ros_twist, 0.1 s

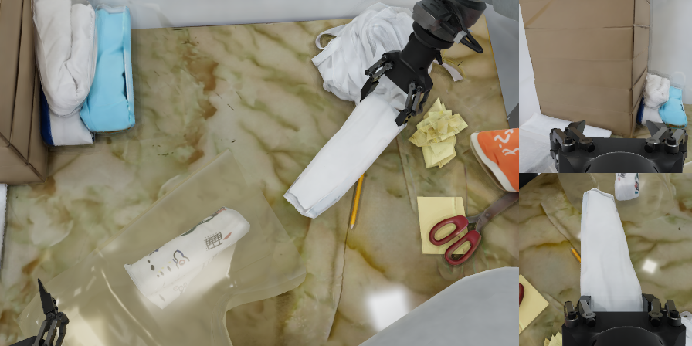R 409 -417 99, -13 50 -86, 98 18 -5, 67. L 420 214 206, 96 -14 -25, -15 -99 -2, 89. Camera 119 -5 1056, 30 -18 -94, -52 -85 0

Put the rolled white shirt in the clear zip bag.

right_twist: {linear: {x: -0.046, y: 0.137, z: -0.045}, angular: {x: 0.15, y: 0.08, z: -0.11}}
right_gripper: {position: 0.027}
left_twist: {linear: {x: 0.000, y: 0.000, z: 0.000}, angular: {x: 0.00, y: 0.00, z: 0.00}}
left_gripper: {position: 0.089}
